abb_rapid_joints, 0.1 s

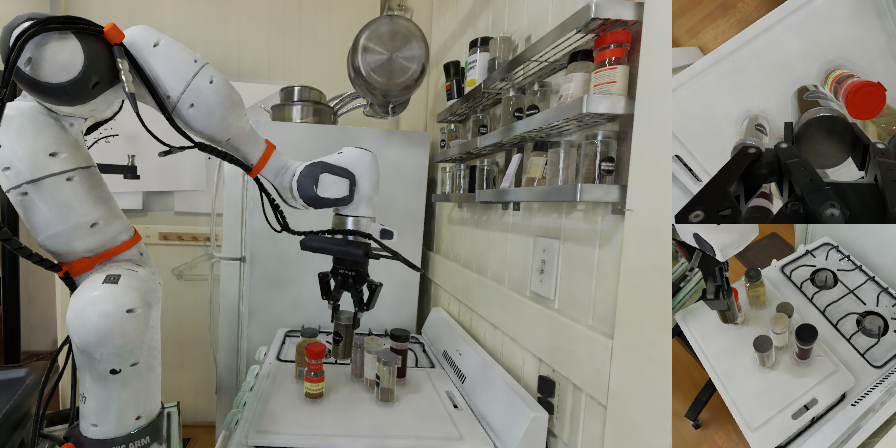R joints 0 -25 -2 -146 0 120 -36, 394 -8 219, -2 1 -100, -55 83 2, 45. Camera 75 -609 467, 43 90 -7, 90 -42 5
MoveAbsJ [0.1,-24.7,-1.6,-146.2,0.2,119.5,-35.8], vmax, fine, tool0;
g_MoveTo 45.0;

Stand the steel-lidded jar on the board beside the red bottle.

MoveAbsJ [-1.5,-29.8,-3.3,-155.0,-1.5,124.7,-38.8], vmax, fine, tool0;
g_MoveTo 5.2;
